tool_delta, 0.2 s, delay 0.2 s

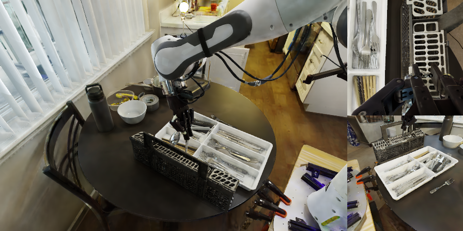R 48 507 491, 27 87 -41, -54 -21 -81, 21. Camera 731, -1 64 77, 100 1 0

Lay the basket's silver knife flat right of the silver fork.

R517501458499500499479
